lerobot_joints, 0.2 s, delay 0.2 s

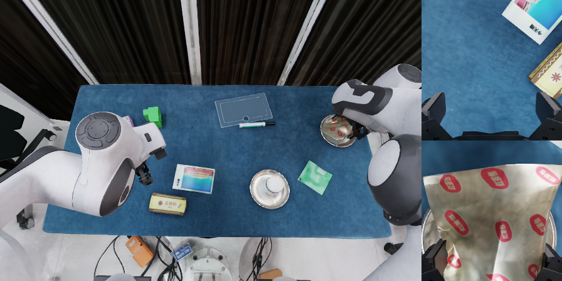R joints -19 37 -5 -108 7 144 -17, 573 -514 36, -1 2 -100, -85 -53 0, 75. L joints 2 -21 -14 -162 1 148 2, 379 187 182, 12 7 -99, -86 -50 -14, 85. Camera 185 -20 861, 37 0 -93, 2 -100 0
{"right_j1.pos": -19.4, "right_j2.pos": 37.0, "right_j3.pos": -5.5, "right_j4.pos": -107.5, "right_j5.pos": 6.9, "right_j6.pos": 143.6, "right_j7.pos": -16.5, "right_grip.pos": 88, "left_j1.pos": 1.5, "left_j2.pos": -20.6, "left_j3.pos": -13.8, "left_j4.pos": -162.2, "left_j5.pos": 1.0, "left_j6.pos": 148.0, "left_j7.pos": 2.1, "left_grip.pos": 100}

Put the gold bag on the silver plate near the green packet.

{"right_j1.pos": -19.5, "right_j2.pos": 38.0, "right_j3.pos": -5.4, "right_j4.pos": -106.4, "right_j5.pos": 6.9, "right_j6.pos": 144.5, "right_j7.pos": -16.6, "right_grip.pos": 88, "left_j1.pos": 1.5, "left_j2.pos": -20.6, "left_j3.pos": -13.8, "left_j4.pos": -162.2, "left_j5.pos": 1.0, "left_j6.pos": 148.0, "left_j7.pos": 2.1, "left_grip.pos": 100}
